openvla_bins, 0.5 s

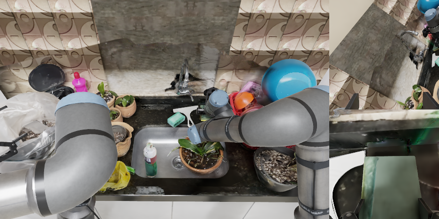R 239 29 1243, 4 25 97, 100 4 -5, 73. L -411 30 634, 56 -51 65, 42 85 31, 87. Camera 957, 0 -70 -72

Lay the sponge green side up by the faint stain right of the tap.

131 123 146 131 126 128 96 128 128 128 128 128 128 255
